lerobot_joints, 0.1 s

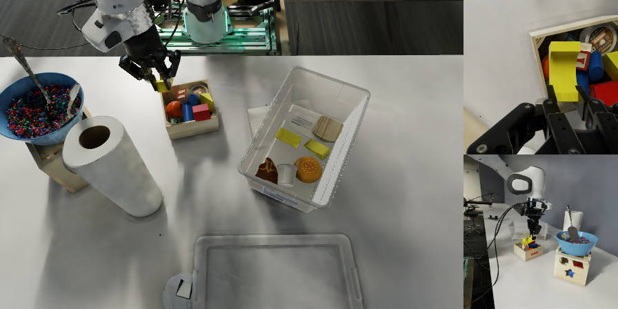R joints -23 -14 12 -142 10 128 -19, 440 -67 135, 1 10 -100, -2 100 10, 26. Camera 918 110 670, -48 -2 -88, -1 100 -1
{"j1.pos": -23.3, "j2.pos": -13.6, "j3.pos": 12.0, "j4.pos": -141.9, "j5.pos": 10.4, "j6.pos": 128.2, "j7.pos": -18.6, "grip.pos": 30}

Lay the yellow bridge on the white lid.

{"j1.pos": -23.3, "j2.pos": -13.8, "j3.pos": 11.9, "j4.pos": -141.5, "j5.pos": 10.3, "j6.pos": 127.6, "j7.pos": -18.9, "grip.pos": 0}
